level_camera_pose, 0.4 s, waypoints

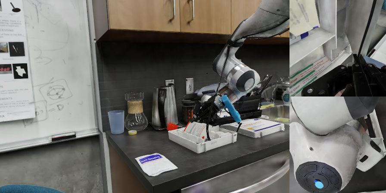R 214 232 850, -82 58 3, -56 -77 -29, 4. Camera 317, -1 12 99, 100 6 0
R553558463418558503444423471004

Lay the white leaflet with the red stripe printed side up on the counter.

R554558462419559503443423471000
